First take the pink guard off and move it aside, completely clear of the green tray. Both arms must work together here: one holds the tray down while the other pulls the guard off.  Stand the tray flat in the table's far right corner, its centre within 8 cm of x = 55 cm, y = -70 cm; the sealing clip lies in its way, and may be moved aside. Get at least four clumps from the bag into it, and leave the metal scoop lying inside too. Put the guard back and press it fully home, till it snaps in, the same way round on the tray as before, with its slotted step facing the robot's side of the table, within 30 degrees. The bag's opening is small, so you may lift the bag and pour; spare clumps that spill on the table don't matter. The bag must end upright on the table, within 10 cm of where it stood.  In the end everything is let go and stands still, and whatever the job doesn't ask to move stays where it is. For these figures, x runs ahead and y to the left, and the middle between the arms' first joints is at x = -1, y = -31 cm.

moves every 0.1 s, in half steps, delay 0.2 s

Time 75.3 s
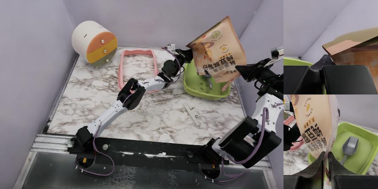C558 R609632369461500592591510539007 L576650419553452570526431432000

R506504499509490487494 L528512479500506504500
R506504499509490485494 L526512480500504504500
R502504500509492487494 L524516480500504504500
R500502500507492487494 L521526484498506502500
R496500502507494489494 L521530486496506502500
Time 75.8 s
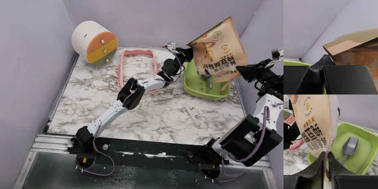C558 R610633369459500591591509541007 L576647419553450569527433431000

R496500502505496491494 L521532486496506502500
R496500502504498496494 L519532486494506503500
R496500500 L519532488494506505500
R496500500 L517530488496504504500
R496500500 L517530488496504504500
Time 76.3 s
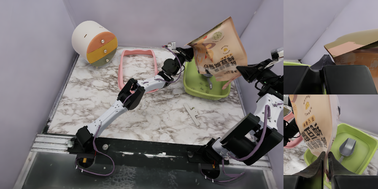C558 R610633369457499590590502543007 L577647419553450569526433431000

R496498500 L515526489496504504500
R496496500 L513522491498504504500
R496494500 L513518491
R496494500 L511516491
R496494500 L511516491
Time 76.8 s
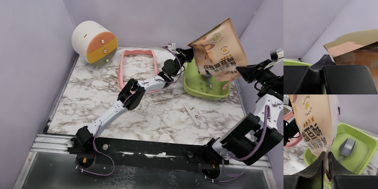C558 R610633369457499590590502543007 L577648418553450569526432431000

R496494500 L511516491
R496494500 L511516493
R496494500 L511516493
R496494500 L511516493
R496494500 L511516493
R496494500 L511516493
R498494500 L511516493
R498496500 L509514493
R498496500 L510514495
R496494500 L510514495
R496496500 L510514495
R498496500 L510512495
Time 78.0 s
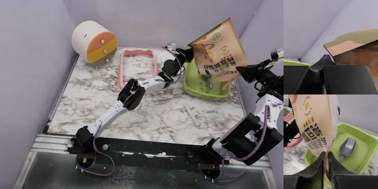C558 R610633369458499591590504542007 L577648418553450569525432431000

R498496498 L508508495
R498496498 L506506495
R498496498 L506504497
R498496498 L506504497
R498496498 L504502498
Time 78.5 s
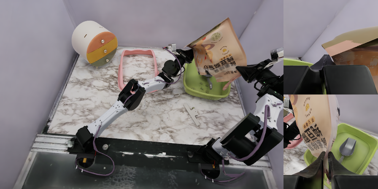C558 R610633369458499591591504542008 L578650418554451569526432431000

R498496498
R498498496
R498498498
R498498498
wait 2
R494492499498498496494 L498498500498500496500
R492486501495498494494 L498500500493500493500
R486472503495498490494 L496502500489500485500
